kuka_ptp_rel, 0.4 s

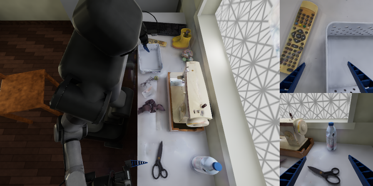R joints 23 -11 -62 -109 74 -81 15, 240 -417 254, 90 34 -26, 35 -94 -2, 101. L joints 39 30 29 -106 -116 -56 -67, 135 491 40, 43 0 -90, 22 -97 10, 101. Camera 194 -336 980, -6 39 -92, 99 15 0

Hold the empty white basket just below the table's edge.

R: GRIP(30.3)
L: PTP_REL {A1 0.00, A2 -0.31, A3 -0.02, A4 -0.20, A5 -0.40, A6 0.48, A7 0.11}
L: GRIP(28.5)
